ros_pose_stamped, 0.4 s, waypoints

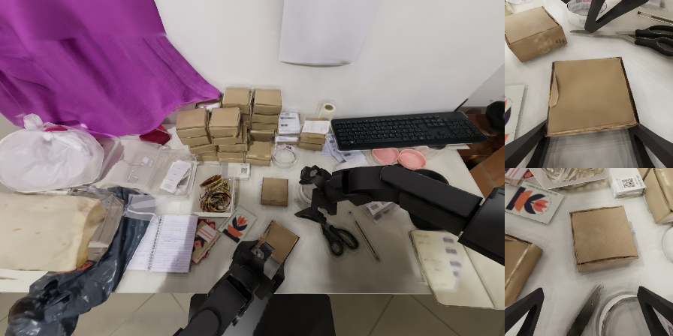R 469 -109 48, 14 65 -74, 97 -23 -2, 98. L 327 -13 18, 62 -53 -58, -65 -76 0, 80. Base. Camera 219 22 624, 52 1 -86, 0 -100 -1
right_pose: {position: {x: 0.4693, y: -0.1086, z: 0.0476}, orientation: {x: -0.735, y: -0.576, z: -0.275, w: 0.229}}
right_gripper: {position: 0.0982}
left_pose: {position: {x: 0.3266, y: -0.0129, z: 0.0175}, orientation: {x: 0.833, y: -0.306, z: 0.432, w: 0.158}}
left_gripper: {position: 0.0798}
base: {forward: 0.0000, left: 0.0000, turn_left: 0.000}

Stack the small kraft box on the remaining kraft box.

right_pose: {position: {x: 0.4771, y: -0.1095, z: 0.0480}, orientation: {x: -0.735, y: -0.576, z: -0.275, w: 0.229}}
right_gripper: {position: 0.0995}
left_pose: {position: {x: 0.3266, y: -0.0129, z: 0.0176}, orientation: {x: 0.833, y: -0.306, z: 0.433, w: 0.158}}
left_gripper: {position: 0.0773}
base: {forward: 0.0000, left: 0.0000, turn_left: -0.001}
